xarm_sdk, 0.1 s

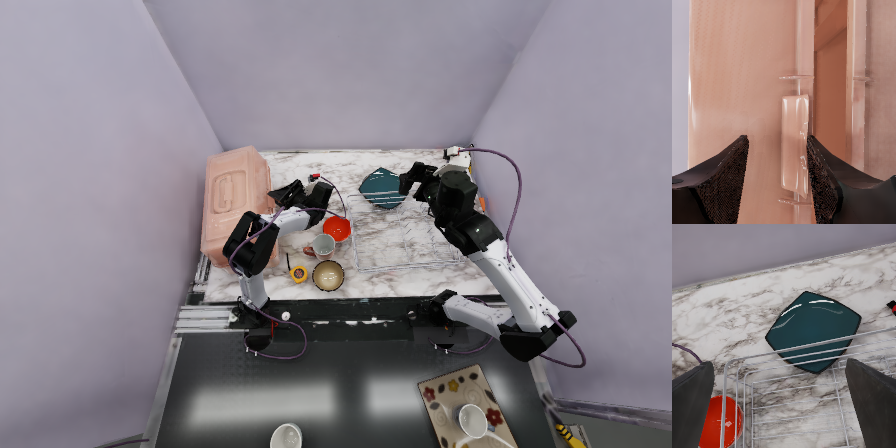R 310 -192 363, 97 8 -21, 2 -96 -27, 90. L 392 261 170, 64 77 -10, 4 -16 -99, 43. Camera -167 41 950, 49 0 -87, -1 -100 0
right.set_servo_cartesian([309.5, -191.6, 362.6, -128.8, -70.1, -48.2])
right.set_gripper_position(850)
left.set_servo_cartesian([391.8, 261.2, 169.6, -95.7, -7.7, -38.9])
left.set_gripper_position(406)

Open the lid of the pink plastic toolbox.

right.set_servo_cartesian([309.5, -191.6, 362.8, -128.6, -70.1, -48.3])
left.set_servo_cartesian([390.9, 261.4, 156.3, -96.9, -6.0, -39.4])
left.set_gripper_position(395)
